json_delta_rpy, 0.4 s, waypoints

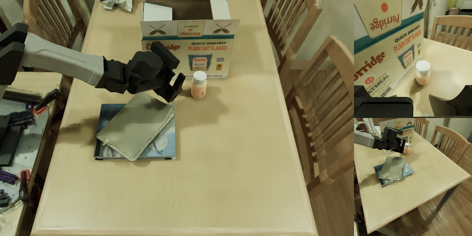R 568 164 87, 66 61 -44, 63 -77 -11, 74. Camera 574 -486 825, 1 57 -82, 100 -1 0

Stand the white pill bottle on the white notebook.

{"arm": {"position": {"x": 23.1, "y": -14.9, "z": 21.6}, "rotation": {"roll": -2.1, "pitch": -6.0, "yaw": -4.9}}}
